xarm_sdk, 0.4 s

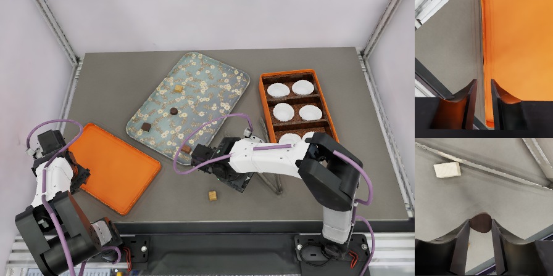R 196 -52 49, 39 -30 -87, -58 -81 2, 34. L 186 431 54, 21 35 -91, 84 -55 -1, 23. Camera -166 6 951, 49 3 -87, 0 -100 -4
right.set_servo_cartesian([196.0, -51.5, 48.6, 178.6, -29.3, -34.8])
right.set_gripper_position(312)
left.set_servo_cartesian([185.9, 431.1, 54.2, -179.4, -24.0, 56.7])
left.set_gripper_position(207)

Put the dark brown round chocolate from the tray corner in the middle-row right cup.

right.set_servo_cartesian([195.5, -54.6, 68.9, 179.2, -30.0, -35.1])
right.set_gripper_position(246)
left.set_servo_cartesian([185.8, 431.3, 54.2, -179.3, -24.0, 56.7])
left.set_gripper_position(203)
